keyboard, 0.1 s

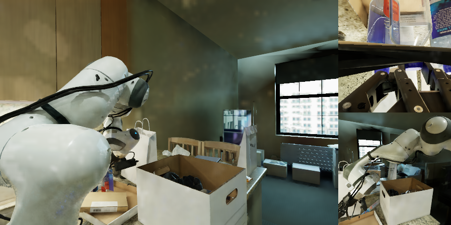R -387 329 1043, -61 64 46, -61 -1 -79, 30. Camera 510, 0 0 100, 100 1 0

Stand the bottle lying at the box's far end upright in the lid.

> f1 z26
